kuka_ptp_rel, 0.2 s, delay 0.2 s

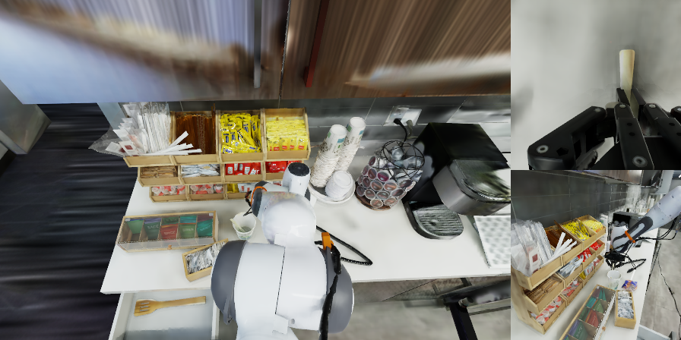R joints -8 35 -5 -107 5 143 61, 625 -140 13, 0 0 -100, 98 22 0, 9. Camera 160 -2 943, 61 0 -79, 1 -100 1

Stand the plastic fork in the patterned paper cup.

PTP_REL {A1 0.02, A2 -0.03, A3 -0.01, A4 -0.05, A5 0.01, A6 -0.04, A7 0.00}
GRIP(0.0)
